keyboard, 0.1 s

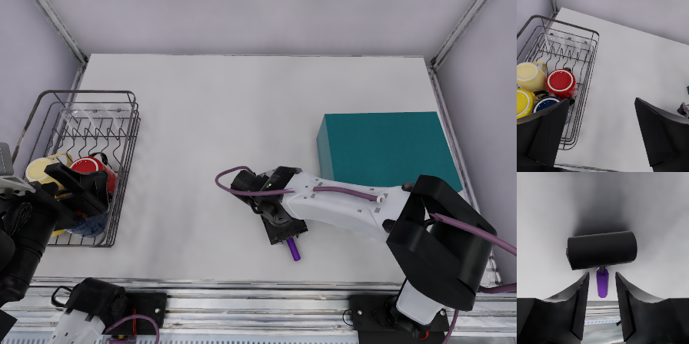R 71 709 167, 12 99 11, 93 -15 33, 34. L -298 443 194, -7 28 96, 97 -21 14, 86. Camera 728, 0 90 43, 100 0 0

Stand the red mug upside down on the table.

R> d4 r20 i2 j3 x1 L> a13 f12 w20 k2 q3
